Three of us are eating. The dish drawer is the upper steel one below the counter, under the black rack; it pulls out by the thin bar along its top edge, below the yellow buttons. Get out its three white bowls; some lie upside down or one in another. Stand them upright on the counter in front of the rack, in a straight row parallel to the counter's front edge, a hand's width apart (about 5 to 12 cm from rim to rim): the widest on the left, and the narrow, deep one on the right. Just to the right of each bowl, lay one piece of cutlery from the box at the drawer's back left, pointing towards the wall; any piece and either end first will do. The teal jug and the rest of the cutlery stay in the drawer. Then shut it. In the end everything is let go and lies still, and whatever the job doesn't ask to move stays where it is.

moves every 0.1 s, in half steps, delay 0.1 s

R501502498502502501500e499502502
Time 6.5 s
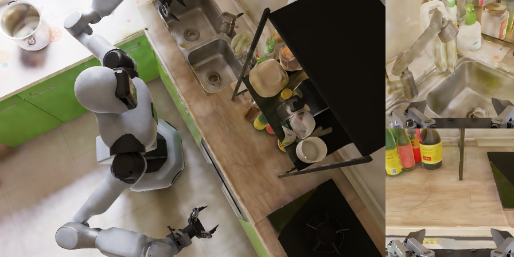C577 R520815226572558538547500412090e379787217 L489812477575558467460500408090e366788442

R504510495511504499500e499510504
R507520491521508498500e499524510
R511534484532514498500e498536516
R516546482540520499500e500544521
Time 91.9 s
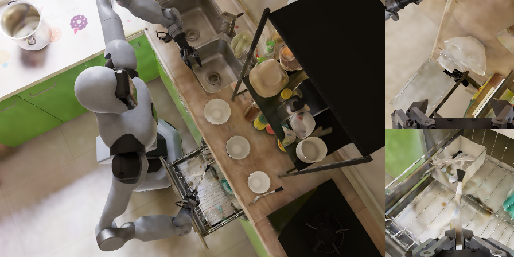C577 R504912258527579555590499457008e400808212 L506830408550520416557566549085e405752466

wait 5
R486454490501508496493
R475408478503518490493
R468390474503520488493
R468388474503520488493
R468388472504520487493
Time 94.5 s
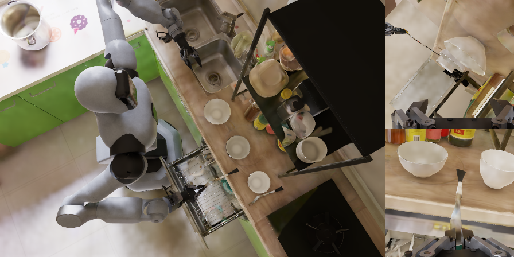C577 R517850260577556532548483414008e369802237 L506830408550520416557566549085e405752466

R543508533
R544508529501502496493
R556512530501506496493
R563512541501506496493
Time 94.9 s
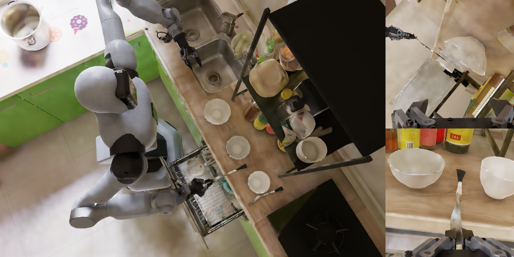C577 R529852267580553530544483412008e379813235 L506830408550520416557566549085e405752466

R546510529
R545508531503502497493e547534488
R556514530501506496493e557542491
R558516537501504496493
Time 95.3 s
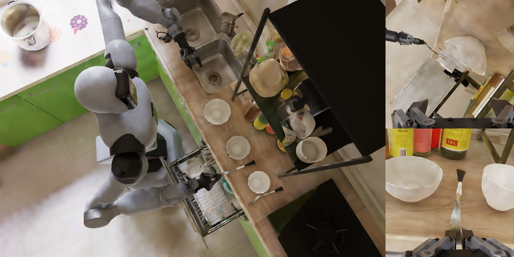C577 R539855273582551527540482410008e389822234 L506830408550520416557566549085e405752466

R541512530
R532520519501502498493
R527526514
R523526513
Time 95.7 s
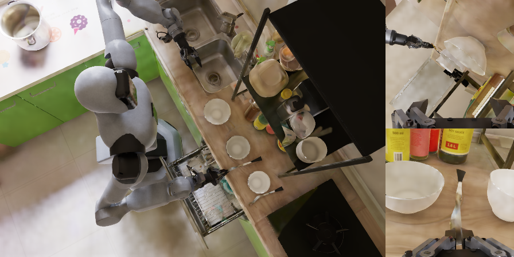C577 R546858278583549526539482410008e397829235 L506830408550520416557566549085e405752466

R520520510e523508492
R516516509e519504491
R512514508
R511510505500502500493
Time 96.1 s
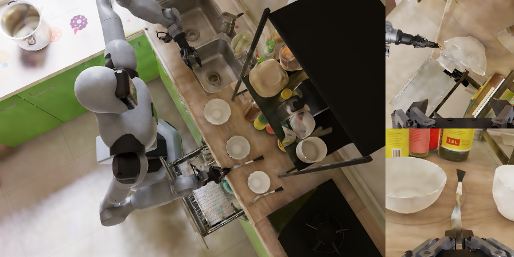C577 R549862280583549526539483410008e400831234 L506830408550520416557566549085e405752466

R510508503
R507508504e511500491
R508510502e512496487
R509508505
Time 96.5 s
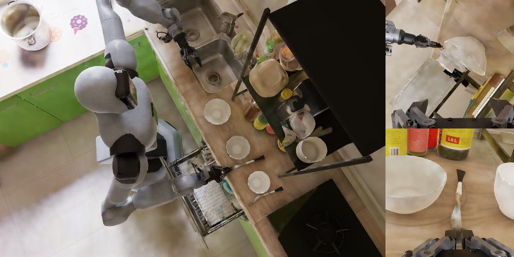C577 R551863280583549525538482409008e402832234 L506830408550520416557566549085e405752466

R507506504
R506504502
hold
hold
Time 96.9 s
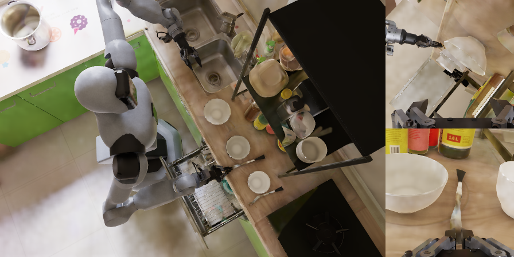C577 R552864281583549526538483409008e403832234 L506830408550520416557566549085e405752466

hold
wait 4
R500500500500500500517
R500500500500500500517
R500500500500500500513
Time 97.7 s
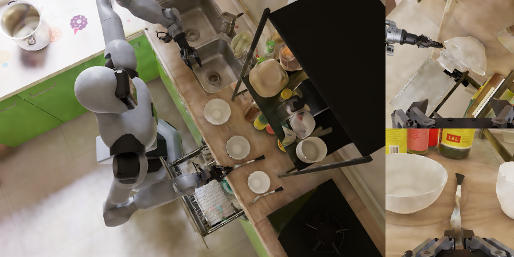C577 R552864281583549525538482409020e403832234 L506830408550520416557566549085e405752466

hold
hold
hold
hold
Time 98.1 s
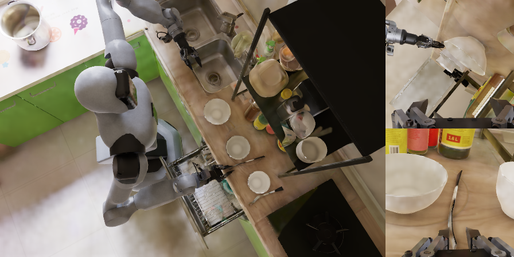C577 R552864281583549525538482409023e402831233 L506830408550520416557566549085e405752466

R469466485502498499500
R440432471502496499500
R420424461502490499500
R413428461505484497500
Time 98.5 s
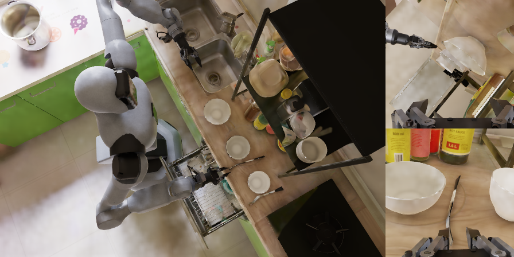C577 R542854277583547531542485411023e393822230 L506830408550520416557566549085e405752466

R411436454503482497500e410388473
R411438454502482499500e415390493
R447468468500492500500
R486492484
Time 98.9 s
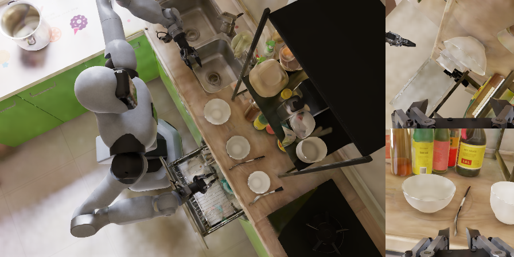C577 R527843270579545541551486415023e379805227 L506830408550520416557566549085e405752466

hold
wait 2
R500508500501500502500e502502499
R502536501508504508500e511514499
R507572504514508516500e520530502
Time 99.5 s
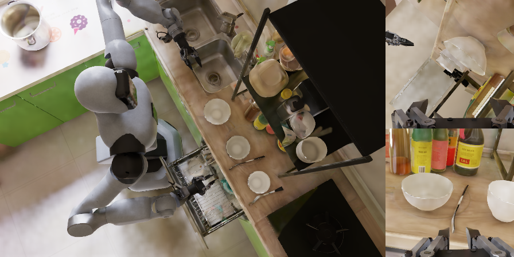C577 R527844270579545541551488415023e378805227 L506830408550520416557566549085e405752466

R507608512518508524500e531544500
R505636528521508529500e541552501
R495662546520506533500e549558503
R483678568518502538500e557560504
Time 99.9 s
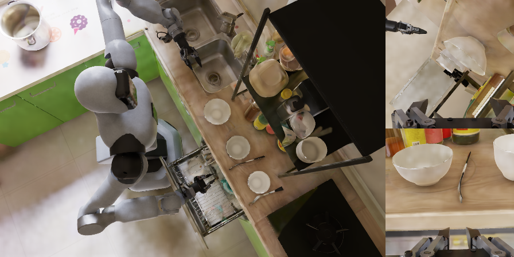C577 R527872275572555543545510411023e386815228 L506830408550520416557566549085e405752466

R469686583515500542500e565560504
R456682591511496543500e569556505
R441674593507490543500e569550505
R435656584502488538500e569544505
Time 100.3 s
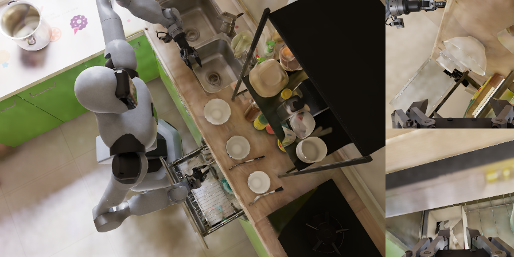C577 R519910293551570550541531414023e398826229 L506830408550520416557566549085e405752466

R433636569497486532500e562534503
R436612551494486528500e553528502
R452582532494490521500e541520501
R470548517497494512500e525510501
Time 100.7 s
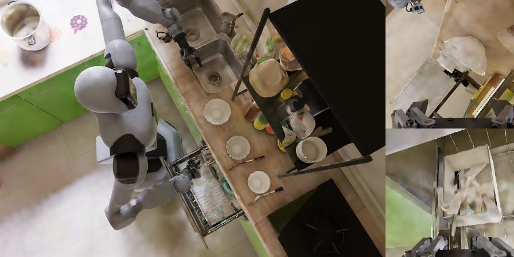C577 R506933304532580551541537417023e409832230 L506830408550520416557566549085e405752466

R488518505e511504499
R499504498
hold
hold
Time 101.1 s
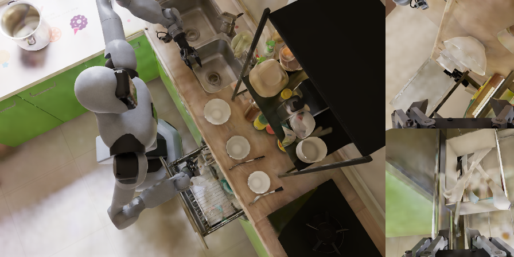C577 R505935305530581551542537417023e411833230 L506830408550520416557566549085e405752466

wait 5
R504512509
R506520514
R505522518
R506518514e524506496
R505514512e525502491
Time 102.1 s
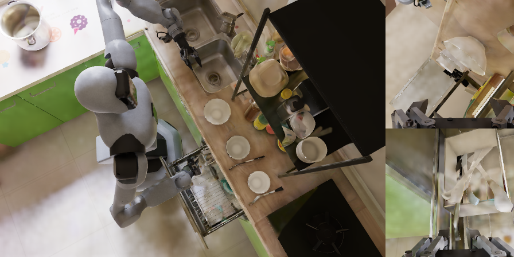C577 R506939308530580552541538417023e414835232 L506830408550520416557566549085e405752466

R503512505
R500510506
R503510505
R504508507e519500493
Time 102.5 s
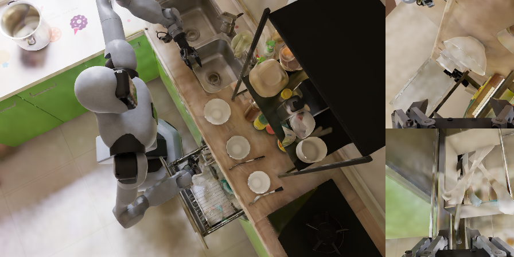C577 R507941309530581551542537417023e417835231 L506830408550520416557566549085e405752466

R502508507e522498489
R501508504
R499506502498500501477
R502502501498500499477
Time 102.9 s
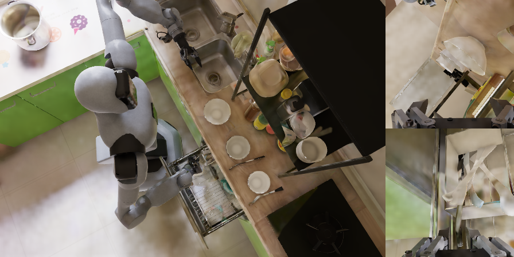C577 R508943309530581551542537417014e419835230 L506830408550520416557566549085e405752466

R501498504500500500487
R499498504
hold
hold
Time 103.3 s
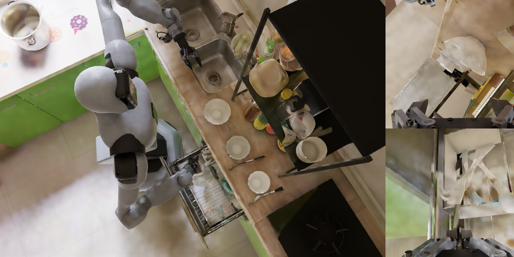C577 R508943309530581550542536417005e419835230 L506830408550520416557566549085e405752466

hold
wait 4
R472480482
R444458463
R429452451
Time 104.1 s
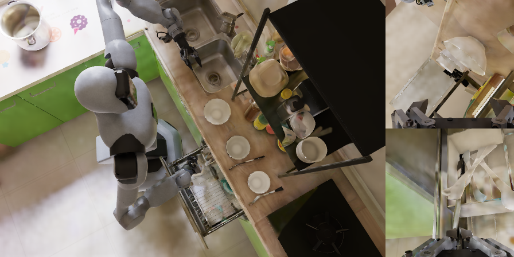C577 R502938307530581551541537417005e415830226 L506830408550520416557566549085e405752466

R432448452e463424433
R436442453e471418432
R438438454
R441434459
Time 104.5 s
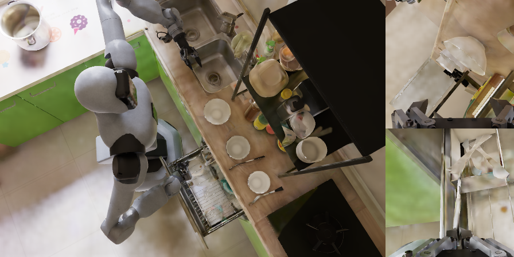C577 R489927297530581551541537417005e408815214 L506830408550520416557566549085e405752466

R446432456
R468458474
R490488491
hold
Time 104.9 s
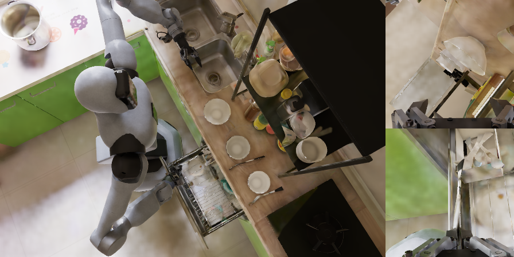C577 R482918292530581551542537417005e404804207 L506830408550520416557566549085e405752466

R502502494
R502502494
R501502496
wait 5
R493454490504500495496
R485408481509500490496
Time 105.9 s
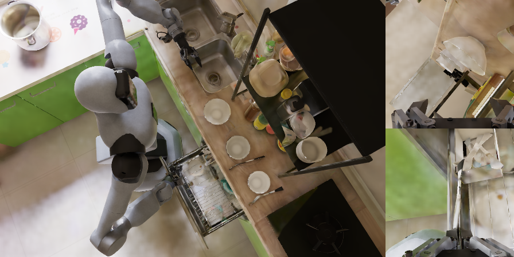C577 R482915291531580551542537417005e403798205 L506830408550520416557566549085e405752466

R476390481510500488496
R476390483510500488496
R474388482511500491496
R477390479509500490496
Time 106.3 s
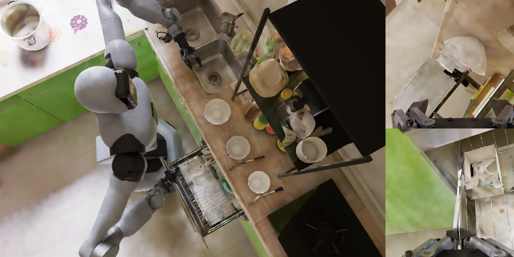C577 R478892286539573557544539419005e400776200 L506830408550520416557566549085e405752466

R482390483510500488496
R487388486510500488496
R509392498508502488496e408442561
R527394514508502488496e409472566
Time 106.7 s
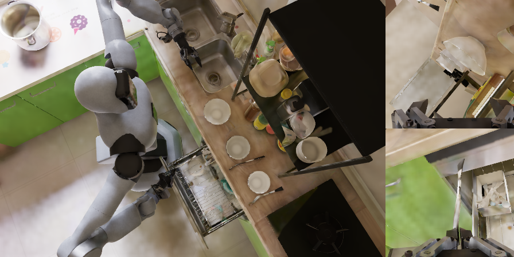C577 R476870284544565562548541422005e390759205 L506830408550520416557566549085e405752466

R544420529507502490496
R550450537504500493496
R553460542504498493496e498552499
R534472528504498495496e488544507
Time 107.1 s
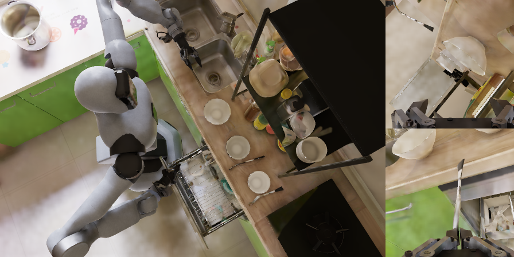C577 R485858290548561564550541424005e383760209 L506830408550520416557566549085e405752466

R539484530
R549492541
R556488553503498497496
R533490536
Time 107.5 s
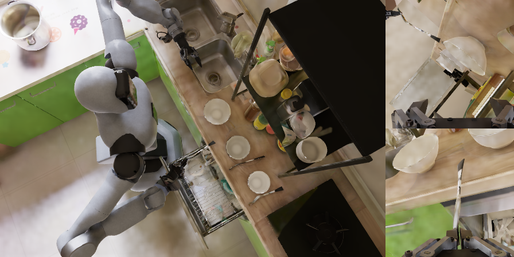C577 R493856296549560564549541423005e387770206 L506830408550520416557566549085e405752466

R534496534
R546502542
R554502551e577572476
R535502533e546550490
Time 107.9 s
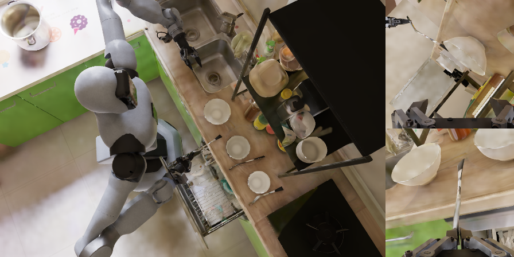C577 R502856304549559564550542424005e399780201 L506830408550520416557566549085e405752466

R536500533503500497496
R547504540
R553502548
R535500533
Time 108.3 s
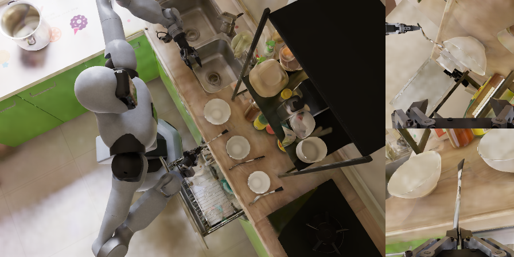C577 R512857312550558564550542424005e413794200 L506830408550520416557566549085e405752466

R536500533e555542503
R546506542e567560514
R552504546
R536502533
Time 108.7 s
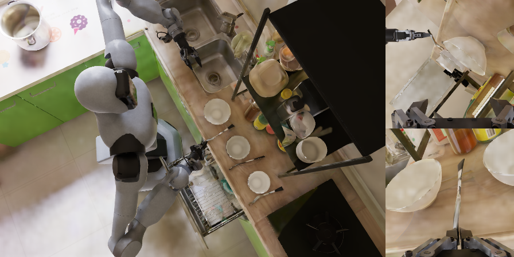C577 R521858319550558564550541424005e424804201 L506830408550520416557566549085e405752466

R527510522e539524509
R522520519e541512503
R519524514
R517518513
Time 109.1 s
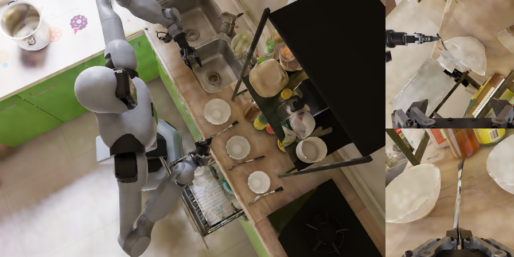C577 R525861323550558565550542424005e431810204 L506830408550520416557566549085e405752466

R513514512
R510510509e526498497
R508508508e529490492
R507508506
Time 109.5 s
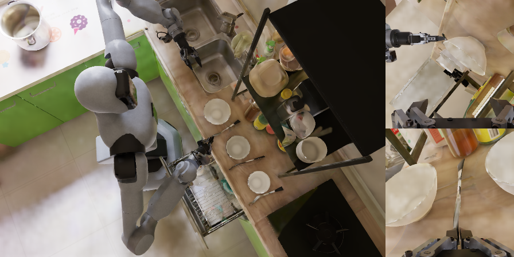C577 R528864325550558565550542424005e434813205 L506830408550520416557566549085e405752466

R505508505
R507506506
R506506508e517498499
R504504507e520494495
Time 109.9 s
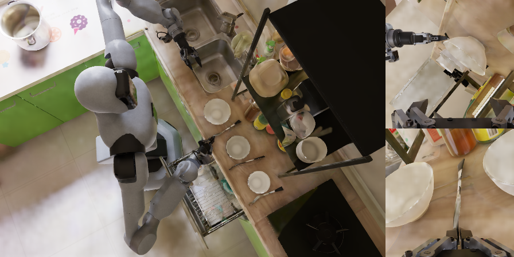C577 R529865325550558565550542424005e436813205 L506830408550520416557566549085e405752466

hold
hold
hold
hold
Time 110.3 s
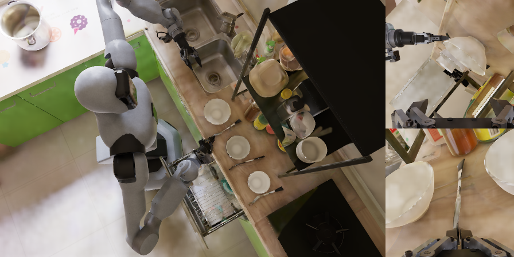C577 R529866326550558565550542424005e438812205 L506830408550520416557566549085e405752466

R500498500500500500520
R500500500500500500520
R500500500500500500515
hold
